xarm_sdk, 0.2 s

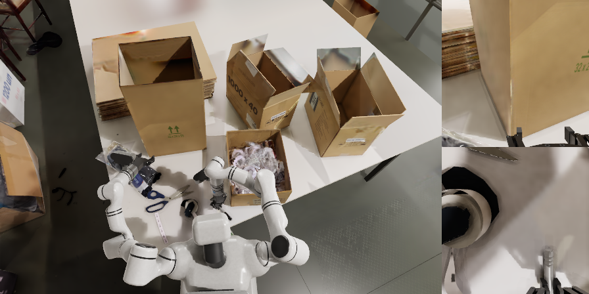R 292 -27 14, -20 -3 -98, 62 -78 -11, 11. L 526 318 153, 78 -23 -59, -28 -96 0, 62. Camera -148 -7 1297, 52 -4 -85, -7 -100 0
right.set_servo_cartesian([291.5, -27.1, 14.1, -173.9, 10.1, 39.6])
right.set_gripper_position(146)
left.set_servo_cartesian([525.7, 318.4, 153.4, 180.0, -54.1, -16.1])
left.set_gripper_position(850)

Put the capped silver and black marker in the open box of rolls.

right.set_servo_cartesian([291.0, -28.2, 32.6, -173.9, 10.2, 39.5])
right.set_gripper_position(0)
